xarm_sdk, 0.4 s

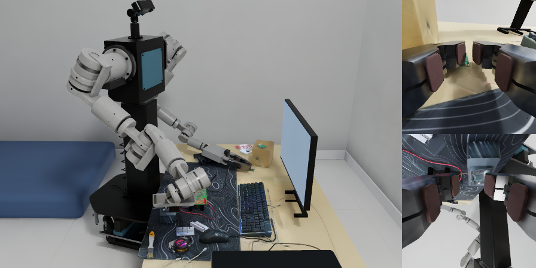R 332 -339 101, -35 74 -57, -91 -41 3, 52. L 516 316 19, 97 -10 -24, -8 -99 9, 23. Camera 940 -1678 962, -32 88 -34, 94 34 0
right.set_servo_cartesian([331.6, -339.0, 101.0, 177.0, 55.1, -68.5])
right.set_gripper_position(434)
left.set_servo_cartesian([516.1, 316.1, 19.4, 158.8, -75.1, 15.8])
left.set_gripper_position(195)

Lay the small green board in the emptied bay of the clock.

right.set_servo_cartesian([331.8, -338.7, 101.1, 177.0, 55.1, -68.5])
right.set_gripper_position(433)
left.set_servo_cartesian([493.8, 327.4, 17.5, 160.1, -75.2, 10.8])
left.set_gripper_position(197)
